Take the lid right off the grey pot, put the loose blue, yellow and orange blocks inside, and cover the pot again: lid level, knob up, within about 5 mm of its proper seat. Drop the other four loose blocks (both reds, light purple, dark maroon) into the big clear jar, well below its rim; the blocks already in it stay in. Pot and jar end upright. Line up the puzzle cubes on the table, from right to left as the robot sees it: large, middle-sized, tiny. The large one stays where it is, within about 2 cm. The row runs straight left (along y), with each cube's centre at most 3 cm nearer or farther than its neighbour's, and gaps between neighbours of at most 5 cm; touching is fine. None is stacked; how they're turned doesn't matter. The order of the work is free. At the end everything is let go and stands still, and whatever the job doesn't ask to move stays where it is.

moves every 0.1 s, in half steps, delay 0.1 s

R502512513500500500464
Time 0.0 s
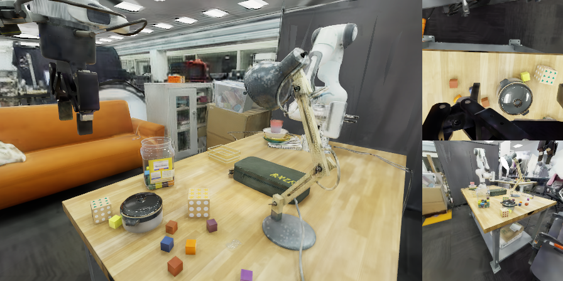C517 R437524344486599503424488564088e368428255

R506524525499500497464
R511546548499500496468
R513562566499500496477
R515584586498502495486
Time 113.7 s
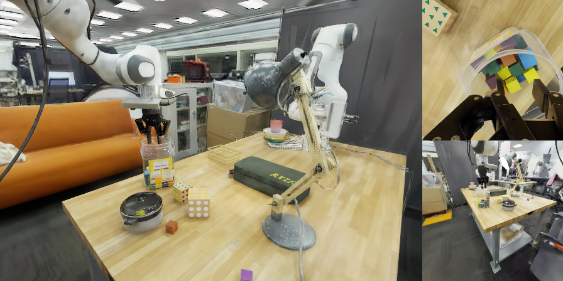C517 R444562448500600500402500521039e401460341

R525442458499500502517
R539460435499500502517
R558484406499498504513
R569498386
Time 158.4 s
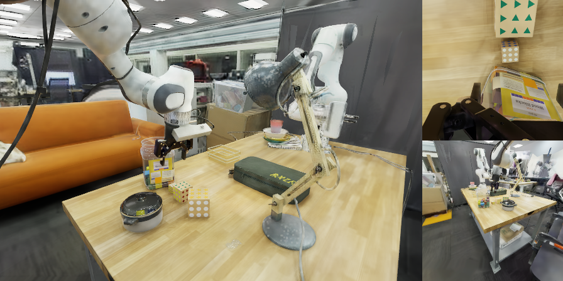C517 R465579434486598516425500434087e425462328

done
